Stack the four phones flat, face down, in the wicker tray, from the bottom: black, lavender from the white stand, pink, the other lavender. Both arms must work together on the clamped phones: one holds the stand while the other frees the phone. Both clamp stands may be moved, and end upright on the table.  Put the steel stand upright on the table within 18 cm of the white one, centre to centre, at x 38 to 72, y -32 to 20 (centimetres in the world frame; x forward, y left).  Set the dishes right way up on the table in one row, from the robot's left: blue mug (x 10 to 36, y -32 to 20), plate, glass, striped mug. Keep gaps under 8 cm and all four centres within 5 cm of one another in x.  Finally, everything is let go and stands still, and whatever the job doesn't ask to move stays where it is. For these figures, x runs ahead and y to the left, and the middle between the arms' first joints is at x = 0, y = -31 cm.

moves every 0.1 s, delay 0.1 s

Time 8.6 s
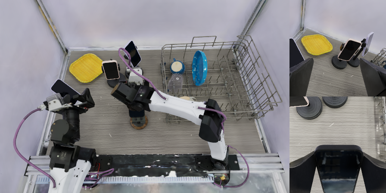C560 R488695370496556583600500505076 L430663351483489598593466513088

R477450492495488528490
R476450495495487532490 L513499507499509494500
R475454500496487534490 L526498513498517488500
R475463503495487534490 L534496521496523482500
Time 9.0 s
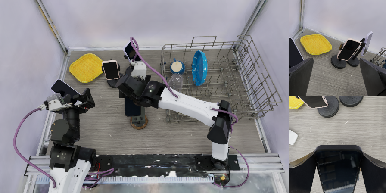C560 R485683367477558578597521513076 L431664352485490598593465511088

R472468504495487533490 L538491525495527477500
R469467505495486534490 L535481523497527474500
R468464505496486536490 L531471520499526473500
R470458506497485538490 L528465516500526473500
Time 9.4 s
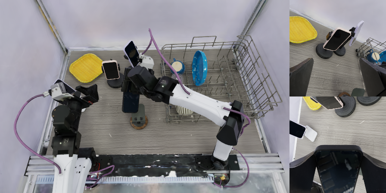C560 R483679369458557571588543518076 L437669361502504600585448501088

R471453506498485539490 L525463514500526473500
R472448507499484540490 L521463512499526474500
R473445507499484540490 L519466511499527475500
R475445508500483540490 L517468508498527477500
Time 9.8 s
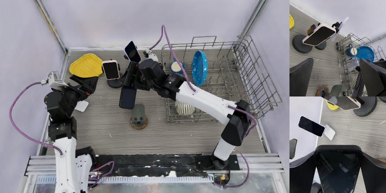C560 R480676373439548563573566520076 L441666368522509597568427491088

R478443508501482539490 L516470505498528478500
R480443508502481539490 L517472502498528481500
R482442509502481539490 L517474499498529482500
R482446511502480539490 L519480497497529484500
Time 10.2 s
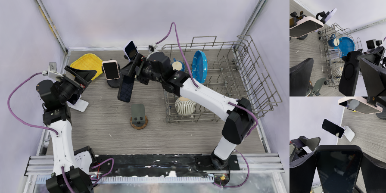C560 R478669378423532555550584521076 L443665373545510589545412487088

R482454514501480537490 L519482495497529486500
R479467521499480535490 L521486496497528488500
R477477525498480533490 L522490497496527489500
R471484531497482532490 L526492502497523491500
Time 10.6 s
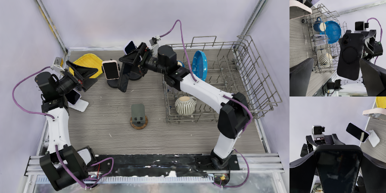C560 R476661386412510546522595521076 L446666375566508574526404487088

R467481534497483532490 L530492506498519493500
R465482531500487529490 L531490507501514496500
R465487526501489524490 L528488508503509499500
R477484511503492518490 L517485506504505500500
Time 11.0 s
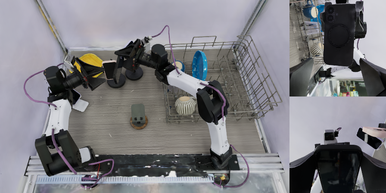C560 R466668400408496538500599511076 L455669377579507561516402491088

R488479501505493514490 L508484505505501501500
R496473493507494511490 L501485504504499500500
R498469491509495510490 L500486503504499500500
R498472492508496509490 L499487502504499500500
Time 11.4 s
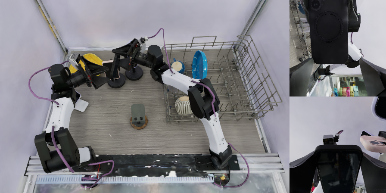C560 R462670404407491537493599508076 L458668378582506557515402489088

R498476493508496508490 L499488502503499501500
R498479494507496507490 L499489502503499501500
R498485495506497506490 L500491501
R498495497503499503490 L500497500
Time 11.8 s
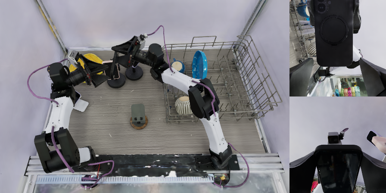C560 R462664403407484533487598513076 L458666379581505558516402486088

R498503499
R498507501
R498507501
R498506501 L500501498
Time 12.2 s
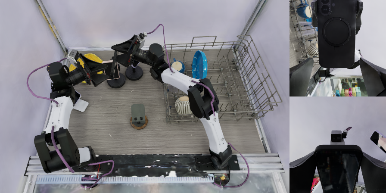C560 R462662402407480531484598515076 L458665379581505559516402486088

R499504500
R499503500
R499503500
R499503500
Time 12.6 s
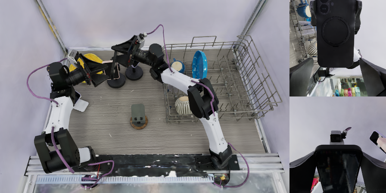C560 R462663402407481531485598515076 L458665379581505559516402487088

R500503500
R500503501
R501503501
R501503501
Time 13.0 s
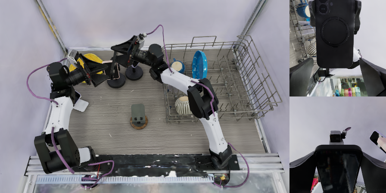C560 R462663402407481532485598515076 L458665379581505559516402487088

R501502501
hold
hold
R501498500
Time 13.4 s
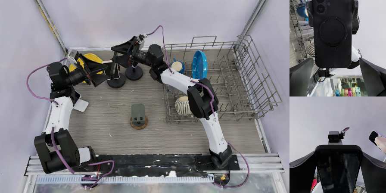C560 R462664403407482532486598513076 L458665379581505559516402486088

R501498500
R501497500
R501497500 L503503504499501500500
R501498500 L507506508498501501500
R501497500 L512507513
R501497500 L516507519498502502500
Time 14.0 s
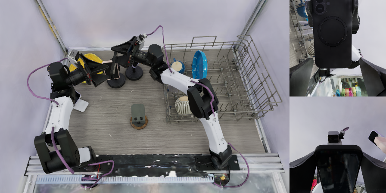C560 R462664403407482532486598513076 L459666379581505558516402486088

R501497500 L517504521
R501497500 L516500521
R500498499 L513499515500499500500
R501498500 L511498512500500500500
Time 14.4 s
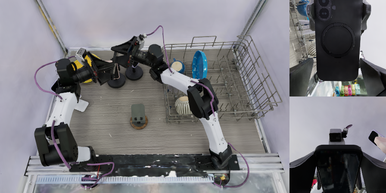C560 R462664403407482532486598513076 L465668383583508555517402488088

R501498500 L505496510
R500498500 L502495509
R500498499 L501495507
R500498500 L501495507
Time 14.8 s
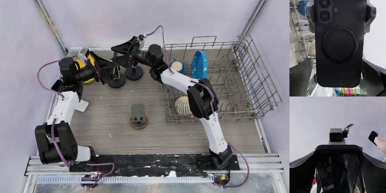C560 R462664403407482532486598513076 L467669384583509555518402489088

R501498500 L501495506
R500498500 L501495506
R500498499 L500496505
R500498500 L500497504
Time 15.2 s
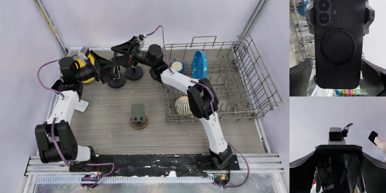C560 R462664403407482532486598513076 L467668385583509555518402489088

R500498500 L500497502
R500498500 L500498501
R500498500 L500498500
R501498500
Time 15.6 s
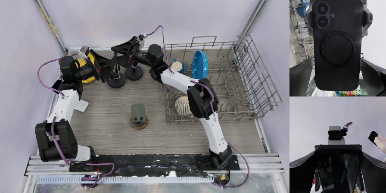C560 R462664403407482532486598513076 L467668385583508556518402488088

R501498500
R500498500
R500498500 L500500499500500500460
L500500499500500500460
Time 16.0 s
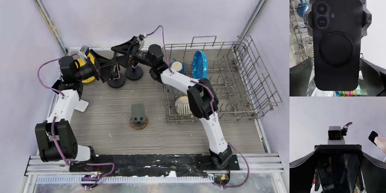C560 R462664403407482532486598513076 L467668385583508555517402488083

L500500500500500500460
R500498499 L500501500500500500460
R500498499 L500501500500500500460
R500498499 L500501500500500500460
